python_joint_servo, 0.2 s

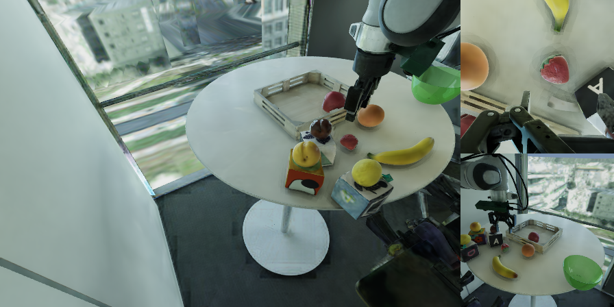R joints 0 7 4 -140 -1 147 -15, 487 39 125, 0 -1 -100, -37 93 0, 72. Camera 156 509 496, 68 -22 -70, -41 -91 -12
arm.servo_j([0.007, 0.128, 0.069, -2.445, -0.025, 2.566, -0.254])
arm.gripper.move(0.072)

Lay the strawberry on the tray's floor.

arm.servo_j([0.003, 0.205, 0.067, -2.460, -0.021, 2.658, -0.264])
